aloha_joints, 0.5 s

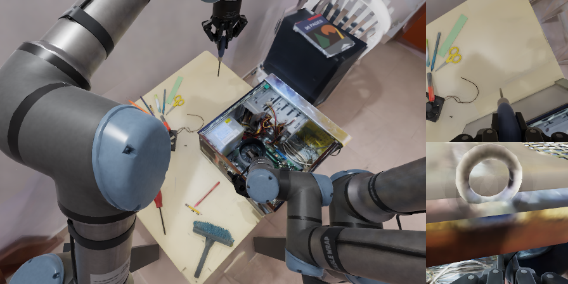R joints -13 -90 -156 -34 58 -48, 316 -211 120, 48 -26 -84, 74 64 22, 10. L joints -115 -129 -50 -91 92 322, 634 -76 363, 1 3 -100, 22 -98 -2, 22. Camera 73 3 886, 39 -5 -92, -6 -100 3
[-2.006, -2.254, -0.875, -1.587, 1.600, 5.618, 0.25, -0.230, -1.570, -2.725, -0.596, 1.016, -0.838, 0.11]

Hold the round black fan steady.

[-1.869, -2.265, -0.874, -1.556, 1.592, 5.635, 0.00, -0.230, -1.570, -2.725, -0.596, 1.016, -0.838, 0.00]
